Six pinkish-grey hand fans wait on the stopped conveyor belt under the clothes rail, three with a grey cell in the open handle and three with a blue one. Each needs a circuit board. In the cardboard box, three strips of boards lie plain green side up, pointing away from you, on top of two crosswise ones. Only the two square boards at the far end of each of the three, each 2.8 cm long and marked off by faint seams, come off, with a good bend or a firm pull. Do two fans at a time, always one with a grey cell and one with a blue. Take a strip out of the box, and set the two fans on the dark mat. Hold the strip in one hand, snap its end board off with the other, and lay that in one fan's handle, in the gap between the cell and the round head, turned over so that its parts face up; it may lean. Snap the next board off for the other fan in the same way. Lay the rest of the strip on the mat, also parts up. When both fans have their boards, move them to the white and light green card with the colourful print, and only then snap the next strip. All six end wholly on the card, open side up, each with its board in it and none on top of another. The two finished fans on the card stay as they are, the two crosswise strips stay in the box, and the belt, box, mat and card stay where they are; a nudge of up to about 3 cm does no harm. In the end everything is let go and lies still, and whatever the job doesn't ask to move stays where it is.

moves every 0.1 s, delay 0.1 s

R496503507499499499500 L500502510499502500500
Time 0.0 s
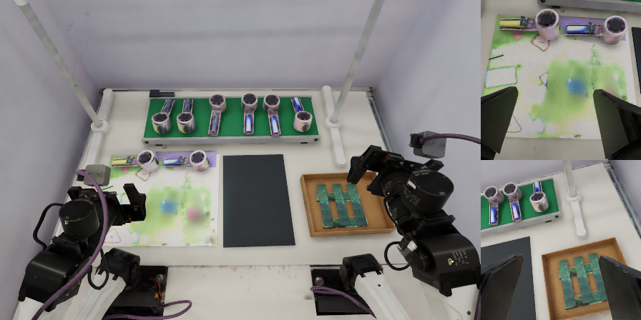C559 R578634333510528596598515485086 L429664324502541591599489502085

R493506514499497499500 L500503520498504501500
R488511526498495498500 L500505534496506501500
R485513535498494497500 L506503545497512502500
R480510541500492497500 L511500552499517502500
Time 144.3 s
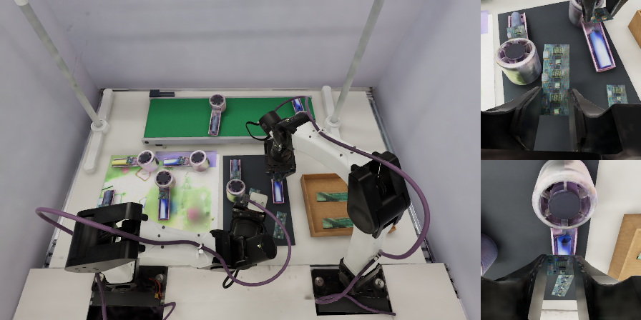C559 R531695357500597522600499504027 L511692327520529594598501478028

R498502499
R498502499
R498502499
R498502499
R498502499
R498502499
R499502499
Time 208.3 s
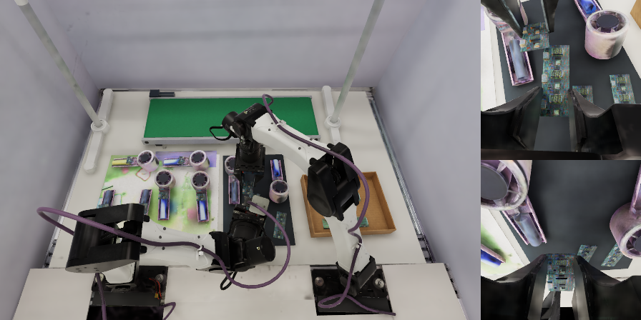C559 R507695348501600499600499493027 L511694326523532592596506474028

R486495520514495501490 L502488505504496493490
R488496521512496500490 L501489505504496494490
R488496519510495500490 L499491504503496495490
R488497516509495500490 L499494503502497497490
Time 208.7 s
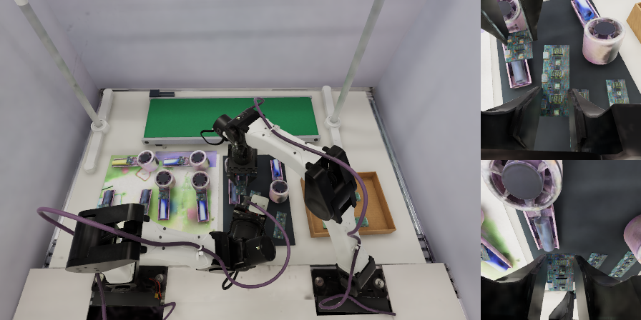C559 R502696352500600509600500497027 L511692326522528593597502476028

R490497513507495500490 L499496502
R491496512507495499490 L500498501
R491495514507495500490
R491496515507495500490
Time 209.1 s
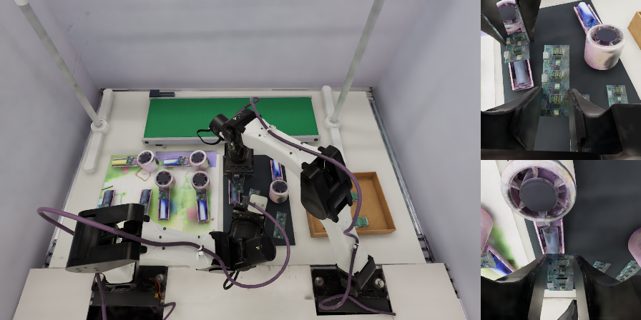C559 R500697353500599511600500499027 L511692327521527594598502478028

R492496512506495499490
R494495510506496499490
R495494508505496499490
R497493506505497500490
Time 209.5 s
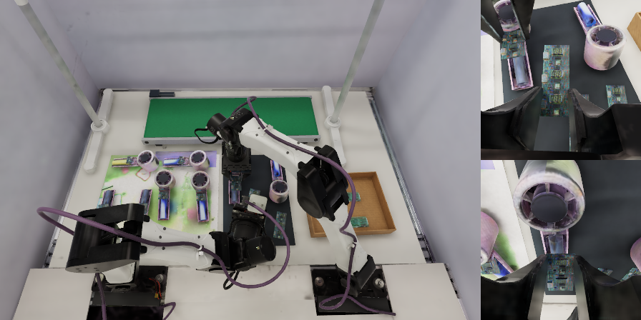C559 R499698355500599514600500501027 L511692327521527594598501478028

R497492506504497500490
R497492506504497500490
R497493505504497500490
R498495503503498500490
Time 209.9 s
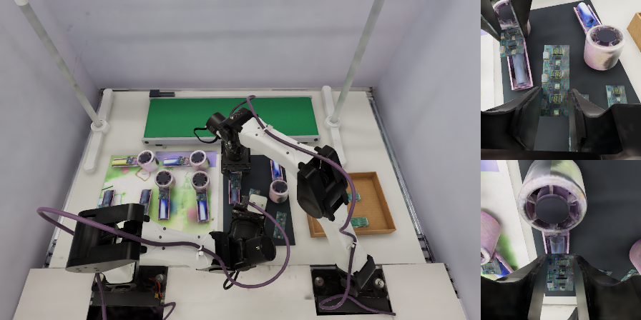C559 R498697357499599516600500502027 L511692327521527594598501478028

hold
hold
hold
hold
